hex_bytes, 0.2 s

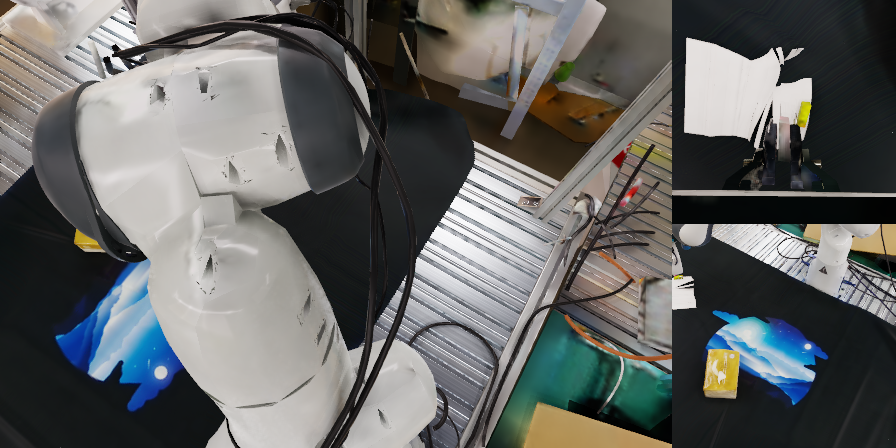R -81 778 568, 11 99 3, 92 -11 38, 9. Camera 859, -3 91 41, 100 3 0

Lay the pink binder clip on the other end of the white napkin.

87F5F47F887B92C967FFF
